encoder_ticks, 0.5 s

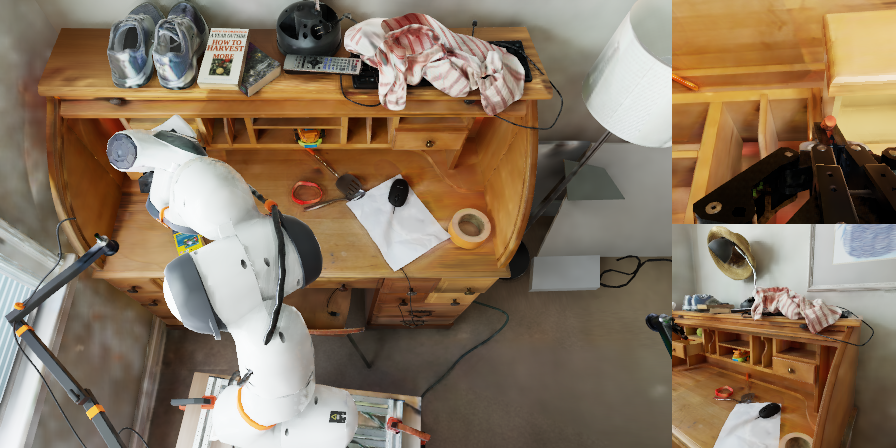R joints 4 19 32 -111 -61 147 77, 621 363 278, 60 0 -80, -1 100 -1, 6. Camera -31 -91 1218, 45 5 -89, 11 -99 0
2091,2259,2410,784,1353,3719,2924,6

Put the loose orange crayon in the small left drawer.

2145,2370,2404,925,1387,3719,2786,0
